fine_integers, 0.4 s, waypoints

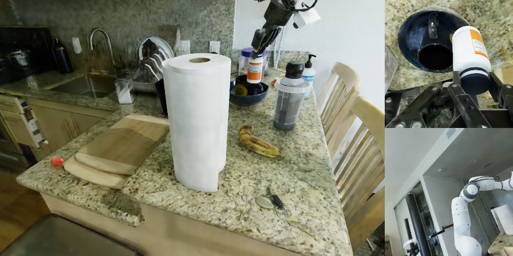R 721 -71 221, 39 6 -92, -17 99 -1, 39. Camera 238 571 395, 69 -50 -52, -60 -80 -3
72126,-7058,22133,-2362,27236,321,3945

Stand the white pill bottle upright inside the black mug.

78036,-10844,23320,-2467,27151,564,2
